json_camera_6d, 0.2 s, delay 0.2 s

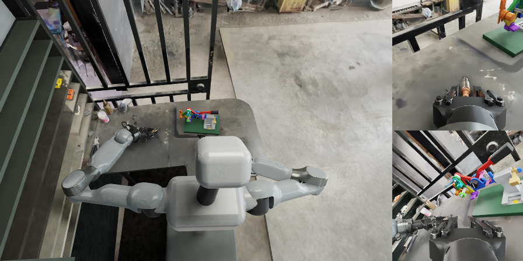R 25 32 1293, -69 -40 61, 66 2 75, 26. L -283 2 1448, 44 -17 88, 79 54 -29, 37. Camera 1283, 0 -49 -87
{"right": {"position": [0.025, 0.032, 1.293], "rotation": [0.316, -0.917, -0.245, 0.656, 0.024, 0.754], "gripper": 0.026}, "left": {"position": [-0.283, 0.002, 1.448], "rotation": [0.426, -0.822, -0.376, 0.788, 0.542, -0.291], "gripper": 0.037}}

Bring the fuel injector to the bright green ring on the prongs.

{"right": {"position": [0.027, 0.031, 1.295], "rotation": [0.315, -0.917, -0.246, 0.659, 0.024, 0.752], "gripper": 0.027}, "left": {"position": [-0.283, 0.002, 1.448], "rotation": [0.428, -0.822, -0.376, 0.789, 0.543, -0.288], "gripper": 0.000}}
